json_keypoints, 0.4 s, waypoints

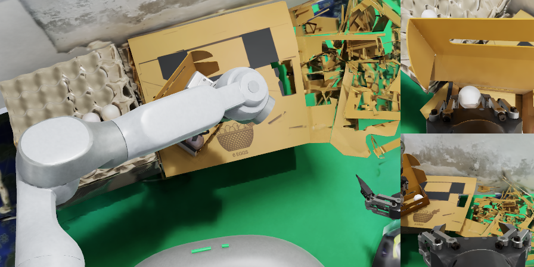R 298 -336 381, 78 21 -60, 25 -97 -1, 97. L 481 35 213, 12 39 -91, 82 -56 -13, 39. Camera 153 32 1382, 25 -3 -97, -12 -99 0
{"right": {"points": [204.8, -360.4, 452.6, 283.2, -279.3, 381.4, 312.6, -392.1, 380.6]}, "left": {"points": [466.8, -11.1, 323.1, 505.3, 18.9, 209.6, 456.9, 51.7, 217.1]}}

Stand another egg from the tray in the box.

{"left": {"points": [464.6, -9.0, 310.3, 499.2, 22.6, 196.8, 456.2, 51.4, 203.8]}}
